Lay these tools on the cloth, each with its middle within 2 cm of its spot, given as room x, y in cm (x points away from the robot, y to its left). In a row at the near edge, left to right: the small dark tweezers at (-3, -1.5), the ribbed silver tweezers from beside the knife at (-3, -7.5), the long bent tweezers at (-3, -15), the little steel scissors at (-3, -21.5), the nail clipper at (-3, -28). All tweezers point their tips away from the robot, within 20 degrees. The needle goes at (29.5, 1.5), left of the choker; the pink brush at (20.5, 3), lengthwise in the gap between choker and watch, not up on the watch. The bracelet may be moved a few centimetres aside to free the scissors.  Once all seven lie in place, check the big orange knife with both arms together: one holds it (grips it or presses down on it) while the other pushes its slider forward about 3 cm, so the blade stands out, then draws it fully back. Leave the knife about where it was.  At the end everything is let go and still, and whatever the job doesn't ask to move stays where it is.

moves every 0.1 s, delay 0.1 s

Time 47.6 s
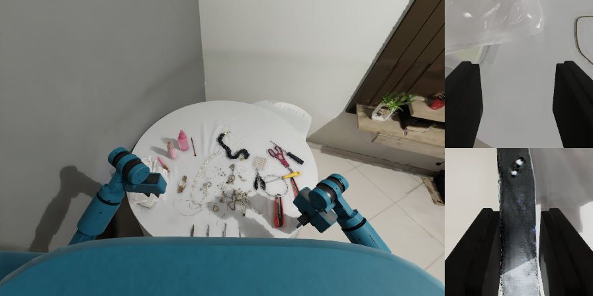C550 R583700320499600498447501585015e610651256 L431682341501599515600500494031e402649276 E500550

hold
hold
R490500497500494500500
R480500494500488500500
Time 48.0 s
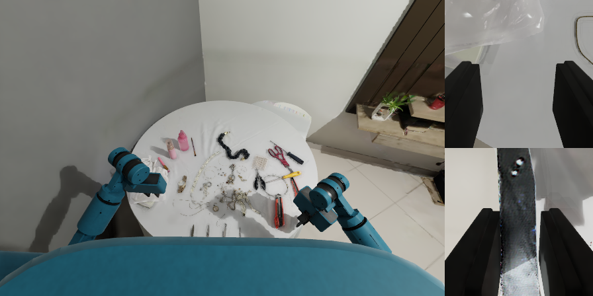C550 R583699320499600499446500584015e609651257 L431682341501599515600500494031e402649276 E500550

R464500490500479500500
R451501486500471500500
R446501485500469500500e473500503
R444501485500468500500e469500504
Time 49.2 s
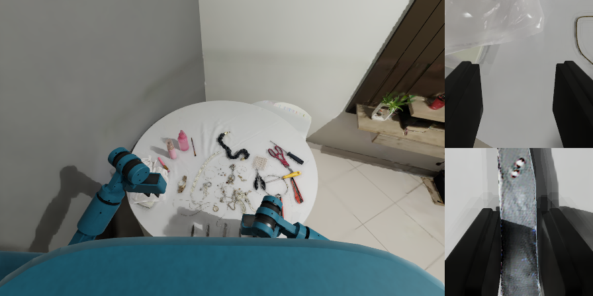C550 R535707308500600499400500505018e591650262 L431682341501599515600500494031e402649276 E500550

hold
hold
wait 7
R501487500500499500494
R501474500500498500494
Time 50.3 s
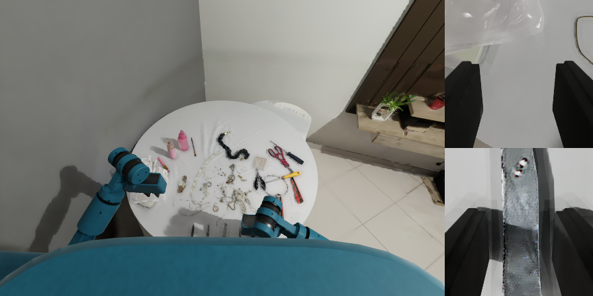C550 R535707307500600498400500505025e592650262 L431682341501599515600500494031e402649276 E500550

R512472505500481500500
R524473510500464500500
R533482513501458500500
R535490513500455500500
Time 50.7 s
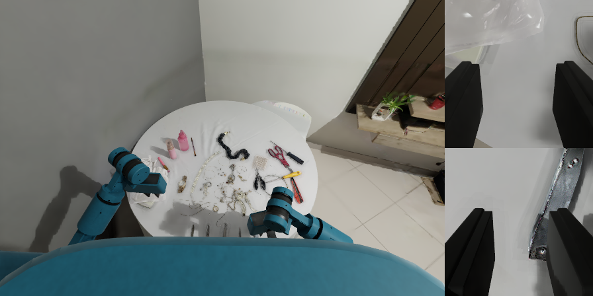C550 R542696309500600498406499467021e599647269 L431682341501599515600500494031e402649276 E500550

R538493513500454499500e540487517
R537492513501453500500e538487513
R536492512500454500500
R537492512500455499500
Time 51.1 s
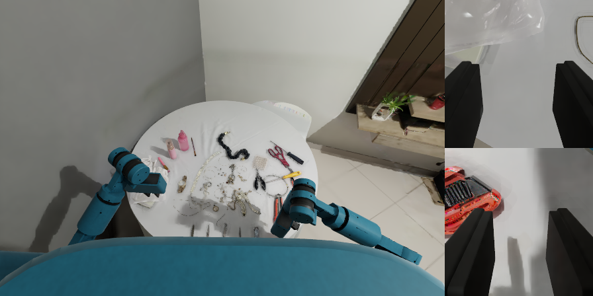C550 R557693313501600498453499412021e617641277 L431682341501599515600500494031e402649276 E500550

R537492513500454500500
R537492513501454500500e537480507
R528494510501467499500e524488501
R517496506500479500500
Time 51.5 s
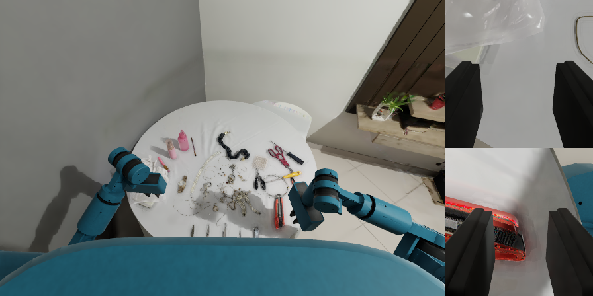C550 R572690318502600500520499402021e633632282 L431682341501599515600500494031e402649276 E500550

R509498504500489500500
R504499501
hold
hold
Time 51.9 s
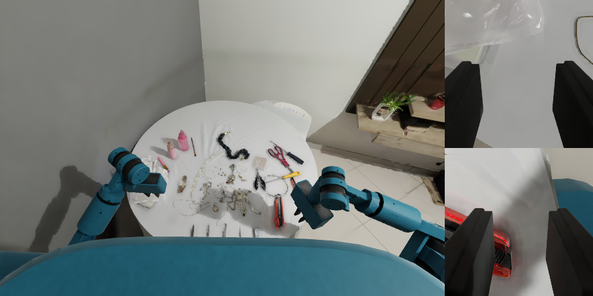C550 R576689319502600500534499406021e638630282 L431682341501599515600500494031e402649276 E500550

B500500494
B500500488
B500500483
B500500481
B500500480
B500500480
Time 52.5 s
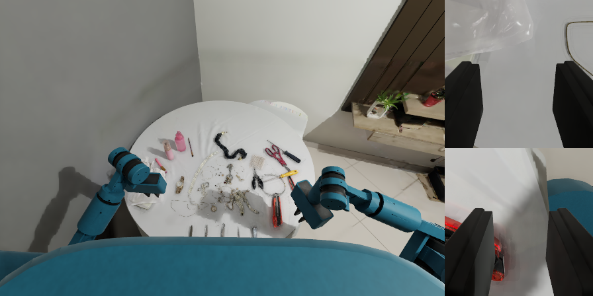C550 R576689319502600500533499406021e638629282 L431682341501599515600500494031e402649276 E500550

B500500479
B500500479
B500500479
B500500479
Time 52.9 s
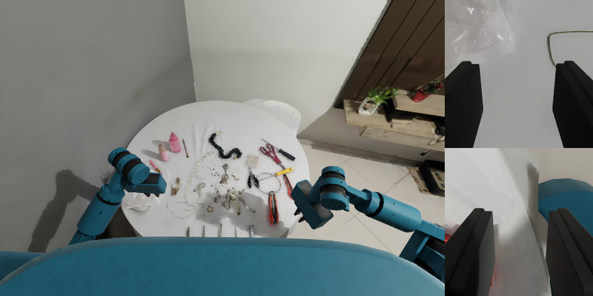C550 R576689319502600500533499406021e638629282 L431682341501599515600500494031e402649276 E500550

B500500479
B500500479
B500500479
B500500480
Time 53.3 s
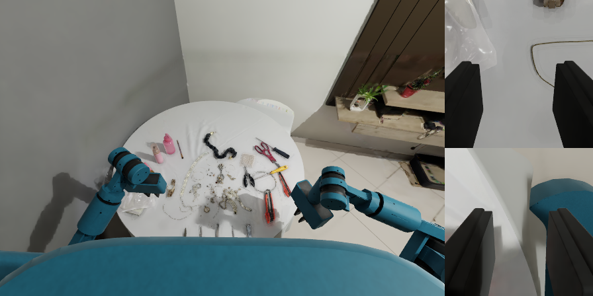C550 R577689319502600500534499406021e639629282 L432682341501599515600500494031e403648276 E500550

B500500480
B500500479
B500500479
B500500479
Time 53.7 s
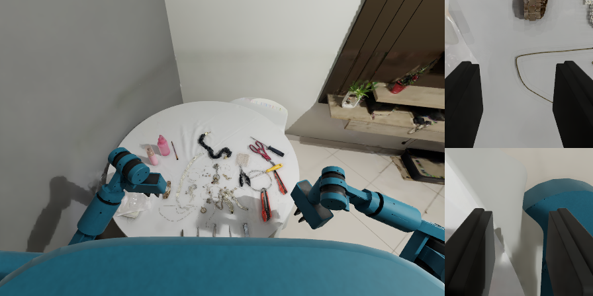C550 R577689319502600500534499406021e639629282 L432682341501599515600500494031e403648276 E500550

B500500479
B500500479
B500500479
B500500480
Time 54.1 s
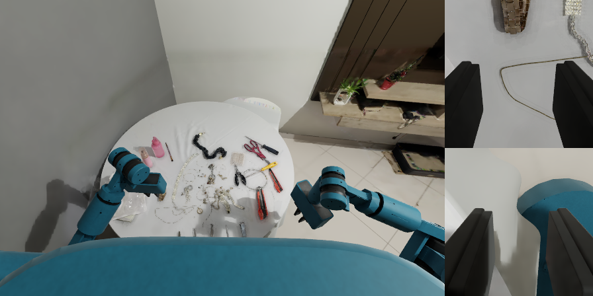C550 R577689319502600500534499406021e639629282 L432682341501599515600500494031e403648276 E500550

B500500479
B500500479
B500500479
B500500479
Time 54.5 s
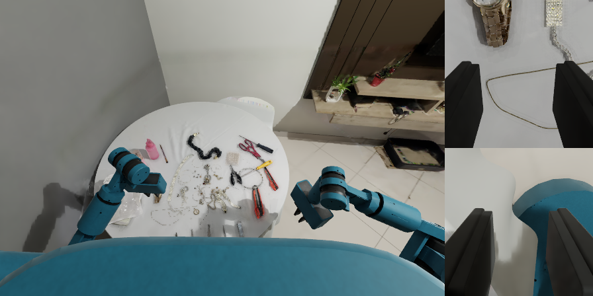C550 R577689319502600500534499406021e639629282 L432682341501599515600500494031e403648276 E500550

B500500479
B500500480
B500500480
B500500479
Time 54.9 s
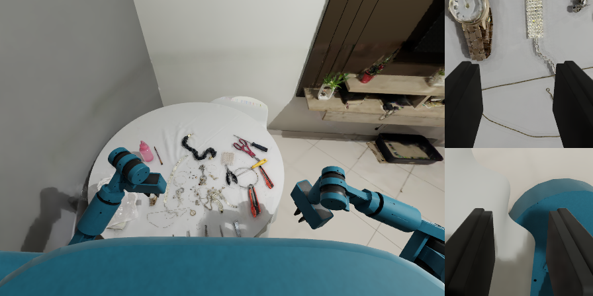C550 R575691319502600500534499406021e637631282 L431684340501599515600500494031e402651275 E500550

B500500479
B500500479
B500500479
B500500479
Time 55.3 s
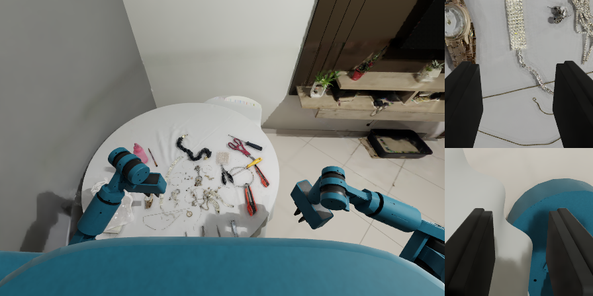C550 R575691319502600500534499406021e637631282 L431684340501599515600500494031e402651275 E500550

B500500480
B500500480
B500500479
B500500479
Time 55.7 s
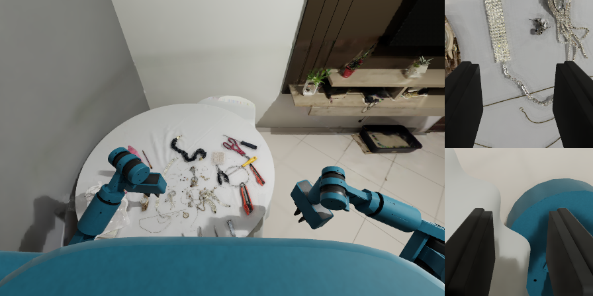C550 R575691319502600500534499406021e637631282 L431684340501599515600500494031e402651275 E500550

B500500479
B500500479
B500500479
B500500485
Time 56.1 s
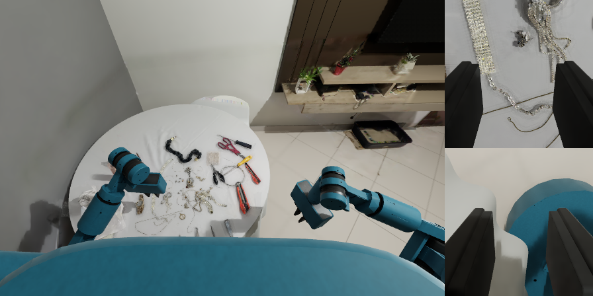C550 R575691319502600500534499406021e637631282 L431684340501599515600500494031e402651275 E500550

B500500491
hold
hold
hold
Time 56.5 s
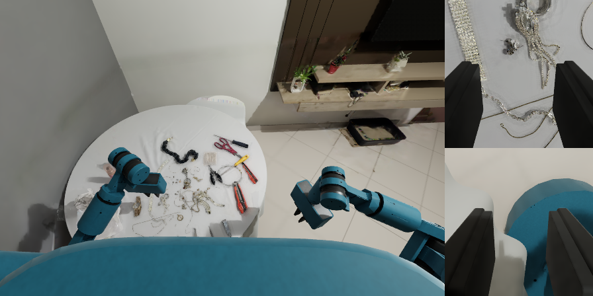C550 R575691319502600500534499406021e637631283 L430684340501599515600500495031e402651275 E500550

hold
L509502503501494500494
L518504506501489500494
L533508511500481500500
L546510516499473500500
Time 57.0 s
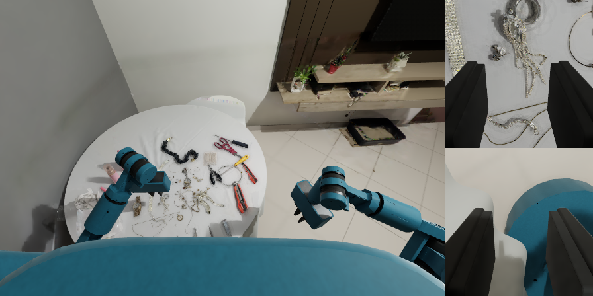C550 R575691319502600500534499406021e637631283 L435686342499599515600500508026e408650275 E500550

L552510517499471499500e543485516
L553510518500470499500e538482518
L550510518500471500500
L551509518499471499500
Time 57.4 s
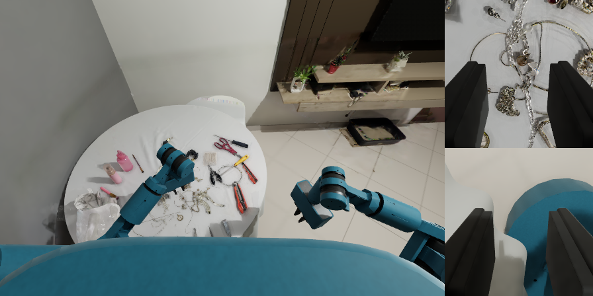C550 R575691319502600500534499406021e637631283 L457691349493599513585499552026e426644281 E500550

L552509518499471499500e517470537
L551509518500471500500e504463549
L546509520500472501500
L545508521500472500500
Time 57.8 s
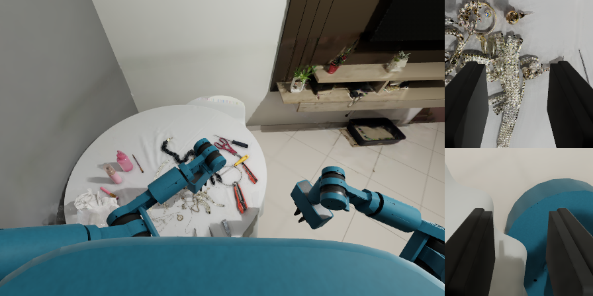C550 R575691319502600500534499406021e637632283 L480697357490599507552499585026e436629296 E500550

L532506515500479500500
L516501514501487502500
L509498509501494501500
R499502501 L501501505
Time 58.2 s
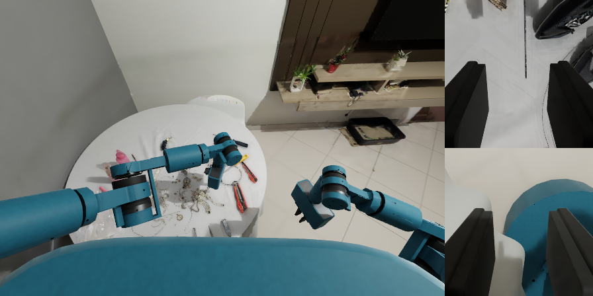C550 R575690319502600499535499406021e637632283 L494697362490599504527499596026e441607314 E500550

Re500497497 L501502502e500498498
R500497500e501489495 Le500492496
R501493499e501484493 Le500489495
R500493500e500484494 Le500489495
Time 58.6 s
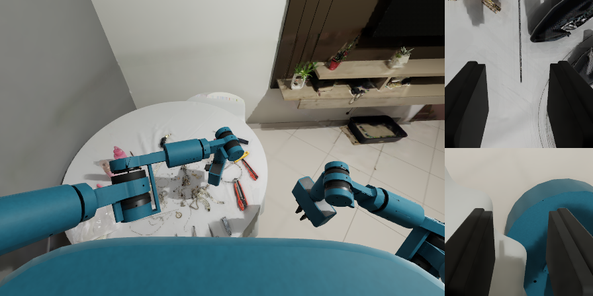C550 R574679317502600500536499407021e637624283 L492686359489599504525499597026e440598311 E500550

R500495500e500485493 Le500488495
R500497500e500485492 Le500489495
R500498500e501485491 Le500489495
Re501486491 Le500489495
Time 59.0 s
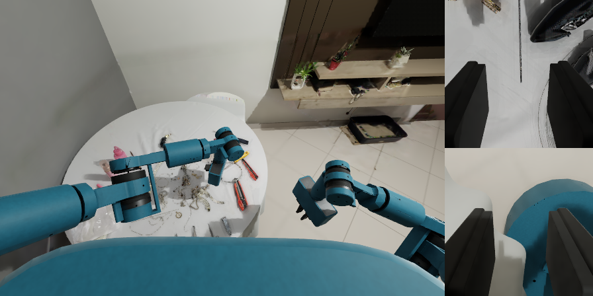C550 R574678316502600500536499407021e637624284 L492686359489599504525499597026e440598311 E500550

Re501486491 Le500489495
Re501486490 Le500489495
L501506500499499497489
L502512501498498493489
L501520501498498493495
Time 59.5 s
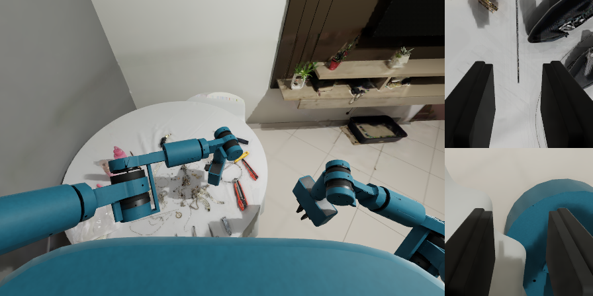C550 R574678316502600500536499407021e637624284 L493687359492600503524499597018e439599311 E500550

L500526500498499494500e501519488
L499519499e506515488
L502512496
L501505499
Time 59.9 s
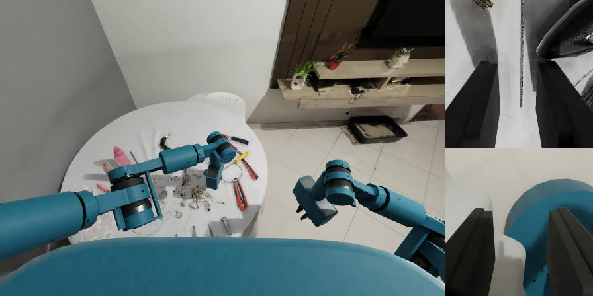C550 R574678316502600500536499407021e637624284 L493696359499600500523500597016e438604308 E500550

hold
hold
hold
L500501501
L501502501
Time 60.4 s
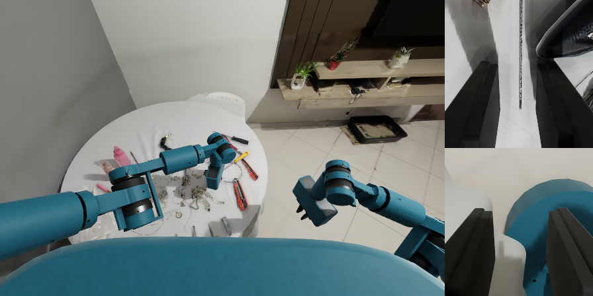C550 R574678316502600500536499407021e637624284 L493697359499600500523500597016e439604308 E500550

L500502501
L499502501
L500502500
L500502500
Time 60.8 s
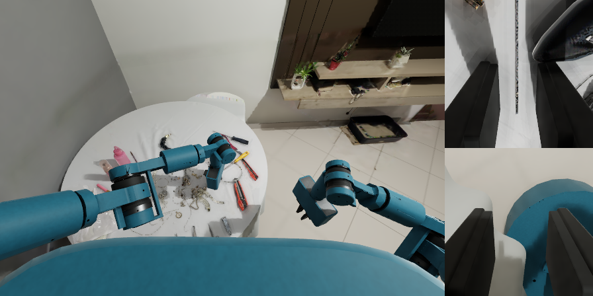C550 R574678316502600500536499407021e637624284 L493697360499600501523500597016e439603309 E500550

L500500500
hold
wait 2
L500502500
L500503500
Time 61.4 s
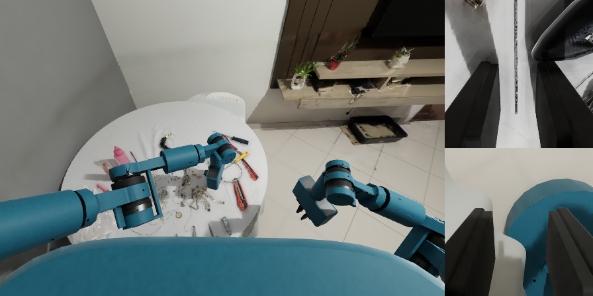C550 R574678316502600500536499407021e637624284 L493697360499600501523500597015e439603309 E500550

L500502500
hold
hold
hold
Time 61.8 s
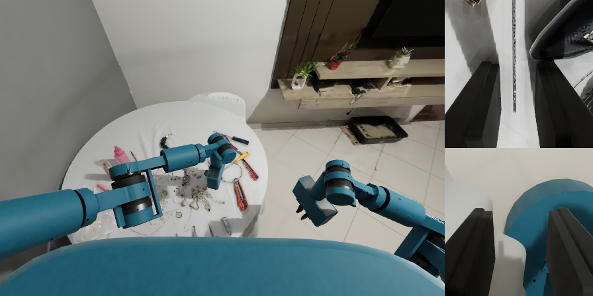C550 R574678316502600500536499407021e637624284 L494697360499600501523500597015e439602309 E500550

L500501500500500500486
L500501500500500500486
hold
hold
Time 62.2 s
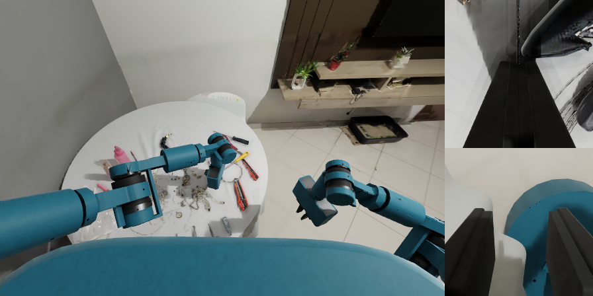C550 R574678316502600500536499407021e637624284 L494697360500600501523499597000e439602309 E500550

hold
hold
L500490499
L500481499
L498478494
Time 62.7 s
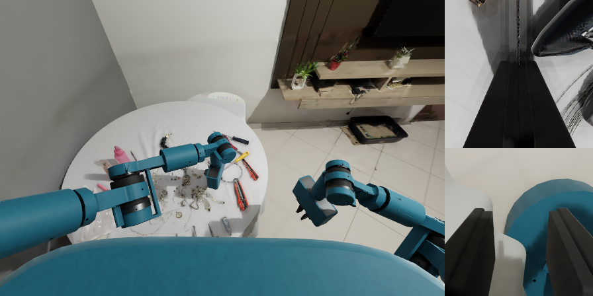C550 R574678316502600500536499407021e637624284 L493695359499600500523500597000e438603309 E500550

L497476489e485522492
L499486493e495518490
L499499497
hold
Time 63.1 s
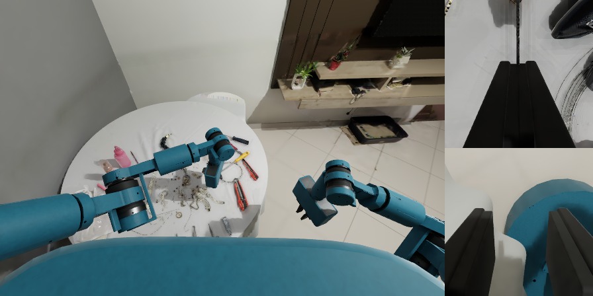C550 R574678316502600500536499407021e637624284 L492688356499600501523500597000e433608308 E500550

hold
L494501500500503500500
L488501500500506500500
L475501501500510500500
L466501501500514500500e471520495
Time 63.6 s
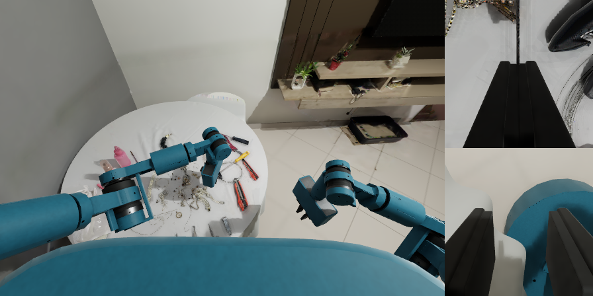C550 R574678316502600500536499407021e637624284 L489687357499600501530499596000e429610308 E500550

L460502501500516500500e469522492
L459503499499517500500
L456503500500517501500
L457502501500517500500
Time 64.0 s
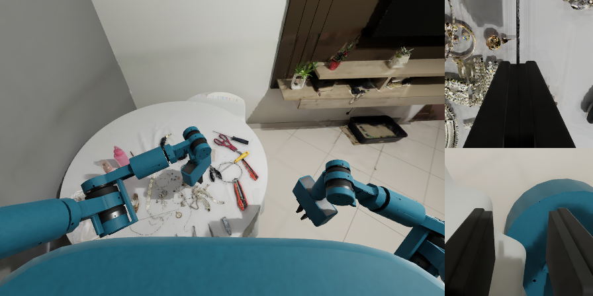C550 R574678316502600500536499407021e637624284 L472687357499600501553499585000e415616307 E500550

L458501501500518500500e468514491
L456501501500517501500e471515488
L459502500500517500500
L457502501500517500500
